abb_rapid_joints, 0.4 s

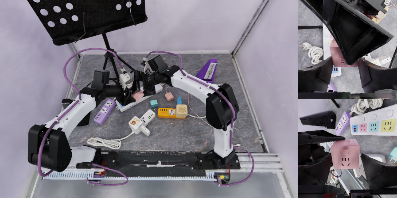R joints 39 116 96 -29 -33 39, 314 101 163, 7 77 -63, 25 -63 -74, 81. L joints -14 77 52 -20 40 28, 304 128 159, 36 -76 -54, -88 -47 8, 60. Camera -108 15 850, 49 3 -87, 1 -100 -3
T_ROB_R: MoveAbsJ [39.0,116.1,96.0,-29.0,-32.9,39.4], vmax, fine, tool0;
T_ROB_R: g_MoveTo 80.8;
T_ROB_L: MoveAbsJ [-13.5,77.2,52.0,-20.3,40.4,28.3], vmax, fine, tool0;
T_ROB_L: g_MoveTo 59.9;

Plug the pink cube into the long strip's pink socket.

T_ROB_R: MoveAbsJ [39.2,116.9,97.9,-29.6,-31.4,39.4], vmax, fine, tool0;
T_ROB_R: g_MoveTo 81.0;
T_ROB_L: MoveAbsJ [-13.6,77.4,52.1,-20.7,40.2,28.4], vmax, fine, tool0;
T_ROB_L: g_MoveTo 45.9;
